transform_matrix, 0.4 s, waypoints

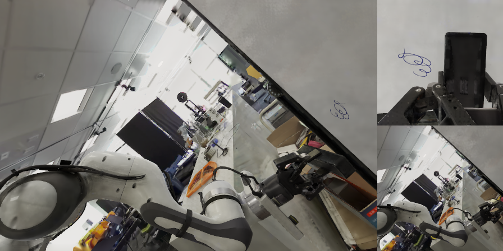R 641 -191 36, 64 -77 -8, -7 5 -100, 49. Camera 294 -439 383, 55 83 -7, 52 -41 -75
matrix: -0.769 -0.066 0.636 0.641 -0.640 0.052 -0.767 -0.191 0.018 -0.996 -0.082 0.036; gripper: 0.049

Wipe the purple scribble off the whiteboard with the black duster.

matrix: -0.757 0.002 0.653 0.687 -0.653 -0.005 -0.757 -0.215 0.001 -1.000 0.005 0.030; gripper: 0.009
